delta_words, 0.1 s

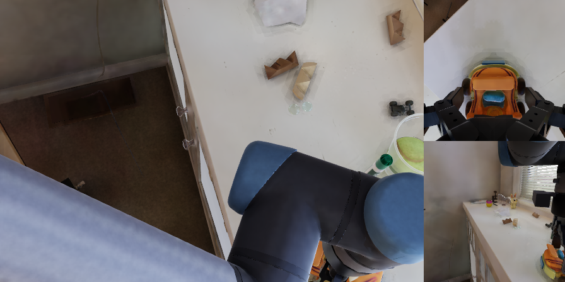R 172 686 78, 0 100 -1, 40 1 92, 85. Camera 733, 0 94 35, 100 0 0

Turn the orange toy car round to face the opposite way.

R up 13 open 1
